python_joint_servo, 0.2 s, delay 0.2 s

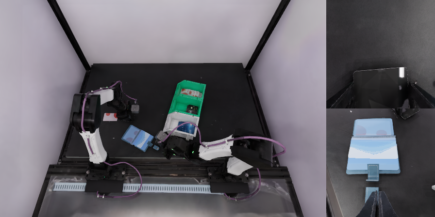R joints 73 86 26 25 10 8, 138 39 72, 41 71 -58, 87 -50 0, 0. L joints -3 112 67 -43 22 87, 336 221 17, 0 -38 -93, -100 0 0, 53. Camera -182 -3 965, 51 3 -86, 2 -100 -2
right.servo_j([1.278, 1.509, 0.449, 0.428, 0.180, 0.134])
right.gripper.move(0.000)
left.servo_j([-0.050, 1.961, 1.166, -0.753, 0.383, 1.516])
left.gripper.move(0.053)

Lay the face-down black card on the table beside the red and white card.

left.servo_j([-0.050, 1.968, 1.167, -0.772, 0.403, 1.516])
left.gripper.move(0.048)
